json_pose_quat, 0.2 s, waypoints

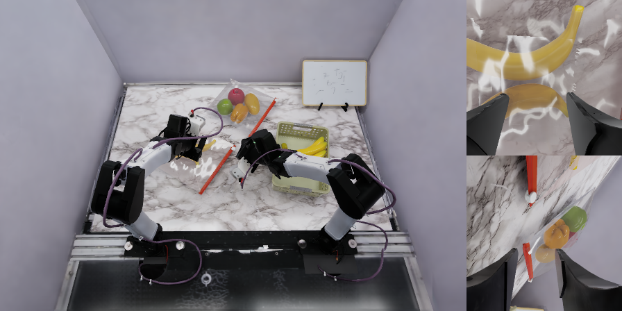R 358 -25 86, 49 56 -67, 32 60 73, 45. L 360 191 60, 55 -30 -78, -47 -88 0, 67. Camera -163 41 951, 49 -1 -87, -1 -100 1
{"right": {"position": [0.358, -0.025, 0.086], "rotation": [0.173, 0.255, 0.877, 0.369], "gripper": 0.045}, "left": {"position": [0.360, 0.191, 0.060], "rotation": [0.082, 0.914, -0.230, 0.323], "gripper": 0.067}}

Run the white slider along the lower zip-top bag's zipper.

{"right": {"position": [0.358, -0.005, 0.086], "rotation": [0.163, 0.248, 0.839, 0.457], "gripper": 0.025}, "left": {"position": [0.356, 0.195, 0.050], "rotation": [0.075, 0.921, -0.226, 0.307], "gripper": 0.066}}
